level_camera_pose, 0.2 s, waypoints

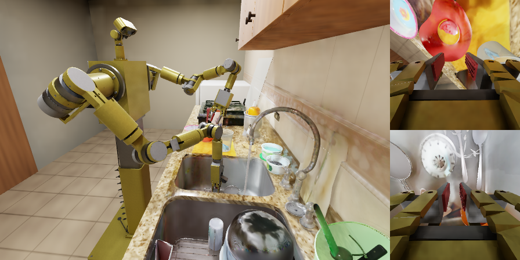R 112 649 795, 3 100 -1, -31 0 -95, 18. L 127 367 1183, -37 92 -13, 77 22 -59, 41. Camera 763, 0 34 94, 100 0 0
R528662449503600499469500405018 L532592546463592487577522441041

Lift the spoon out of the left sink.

R532671438512597480474483405018 L532592546463592487578522441043
